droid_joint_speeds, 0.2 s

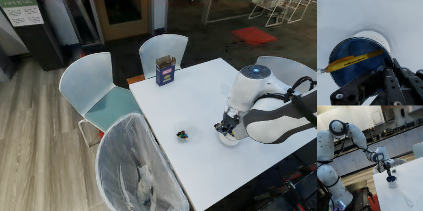R joints 33 28 -14 -133 0 157 28, 476 133 74, -3 -13 -99, 16 98 -13, 8. Camera 294 569 662, 58 -30 -76, -44 -90 2

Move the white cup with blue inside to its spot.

[0.18, -0.16, -0.11, 0.03, 0.12, -0.27, 0.55, 1.00]
